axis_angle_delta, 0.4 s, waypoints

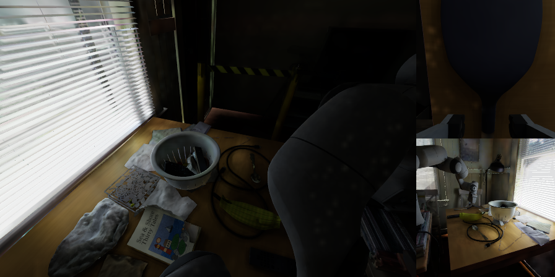R 508 501 50, -25 -1 -97, 0 -100 1, 40. Camera 484 485 607, 19 -75 -63, -97 -26 1

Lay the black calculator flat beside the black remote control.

position: 5.0 -9.6 10.3; rotation: 0.60 -0.60 0.53 11.0; gripper: 4.1
